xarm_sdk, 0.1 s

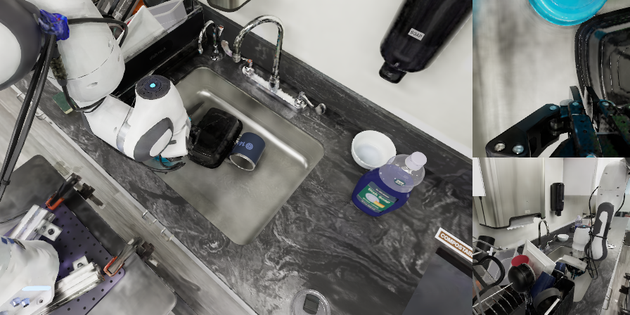R 481 -14 -40, 10 1 -99, 99 3 10, 11. Camera 242 -416 781, 35 30 -89, 65 -76 0
arm.set_servo_cartesian([481.1, -13.7, -39.7, 174.1, -0.4, 91.5])
arm.set_gripper_position(105)

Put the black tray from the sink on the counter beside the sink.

arm.set_servo_cartesian([486.0, -14.2, -51.4, 174.0, 0.0, 90.4])
arm.set_gripper_position(113)
